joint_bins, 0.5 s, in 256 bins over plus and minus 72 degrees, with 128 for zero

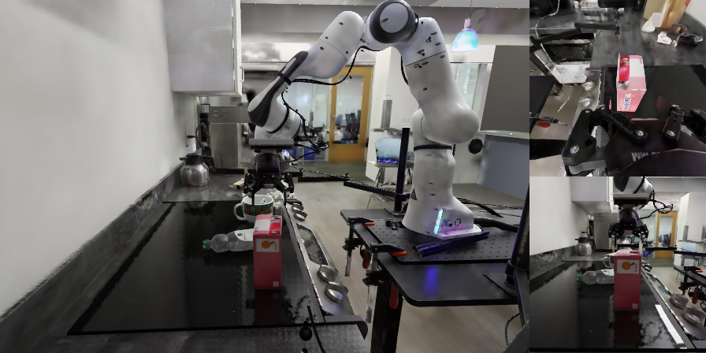R joints -9 20 -3 -125 60 115 37, 519 72 168, 2 79 -61, 100 -2 -1, 88. Camera 563 832 442, -4 -97 -24, -100 4 0

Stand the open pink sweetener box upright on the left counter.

130 131 131 127 134 134 126 254
